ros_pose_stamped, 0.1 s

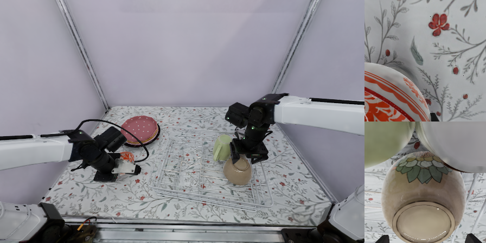R 223 -213 117, -2 -1 -100, -1 -100 1, 70. L 200 286 54, 20 1 -98, -98 1 -20, 4. Camera -93 8 579, 77 2 -64, 2 -100 -1
right_pose: {position: {x: 0.2234, y: -0.2128, z: 0.1173}, orientation: {x: 1.000, y: -0.004, z: -0.008, w: 0.005}}
right_gripper: {position: 0.0702}
left_pose: {position: {x: 0.2003, y: 0.2862, z: 0.0537}, orientation: {x: -0.699, y: 0.707, z: -0.069, w: 0.075}}
left_gripper: {position: 0.0043}

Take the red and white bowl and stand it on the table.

right_pose: {position: {x: 0.2260, y: -0.2101, z: 0.1042}, orientation: {x: 1.000, y: -0.003, z: -0.005, w: 0.002}}
right_gripper: {position: 0.0690}
left_pose: {position: {x: 0.2000, y: 0.2862, z: 0.0508}, orientation: {x: -0.700, y: 0.707, z: -0.070, w: 0.073}}
left_gripper: {position: 0.0000}
